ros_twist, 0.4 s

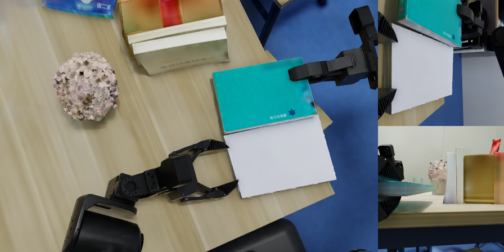R 391 -253 40, 23 97 -1, 1 -1 -100, 20. L 271 -57 18, -11 -90 -42, -99 13 -1, 67. Camera 216 58 901, 18 -7 -98, -38 -93 0

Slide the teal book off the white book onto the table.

right_twist: {linear: {x: -0.004, y: -0.002, z: -0.001}, angular: {x: 0.00, y: 0.00, z: 0.00}}
right_gripper: {position: 0.000}
left_twist: {linear: {x: -0.018, y: -0.041, z: 0.005}, angular: {x: 0.01, y: -0.01, z: -0.08}}
left_gripper: {position: 0.066}
